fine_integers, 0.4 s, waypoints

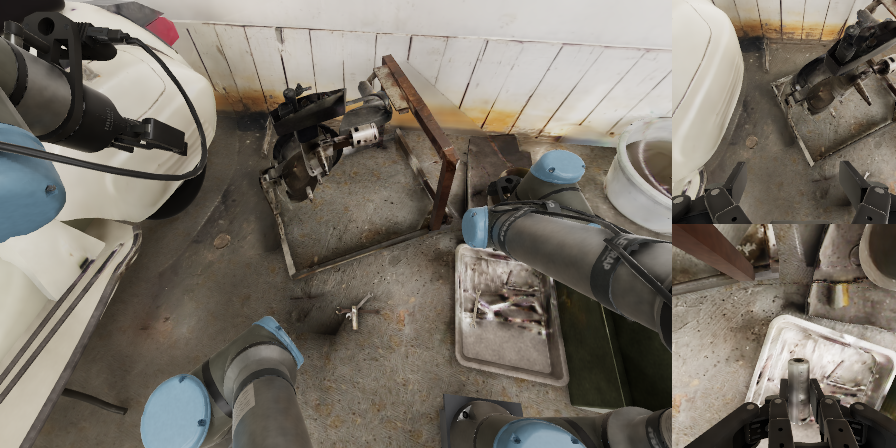R 470 -364 203, 2 -4 -100, 24 -97 5, 24. L 372 340 617, 49 2 -87, 0 -100 -2, 88. Camera 73 0 939, 49 10 -87, 11 -99 -5
47001,-36387,20336,30745,3706,269,2356,37229,34000,61668,-30218,36,-7928,8758

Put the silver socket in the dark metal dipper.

61735,-43730,20220,30809,-441,440,1,37230,34001,61669,-30218,36,-7928,8760
